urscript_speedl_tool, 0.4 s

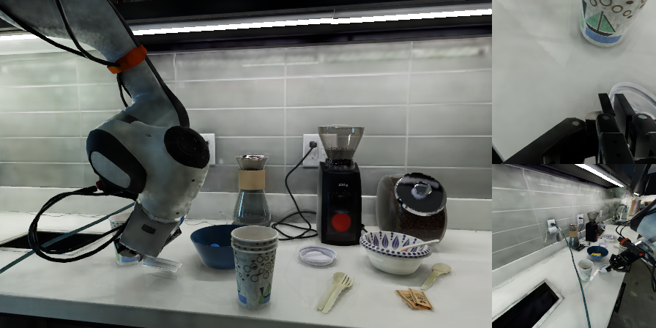R -220 252 632, -41 69 60, 77 -8 63, 6. Camera 319, 0 10 100, 100 1 0

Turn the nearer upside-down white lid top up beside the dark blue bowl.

speedl(in_tool([-0.015, -0.015, -0.032, 0.05, -0.62, -0.35]), a=5)
rq_move(255)
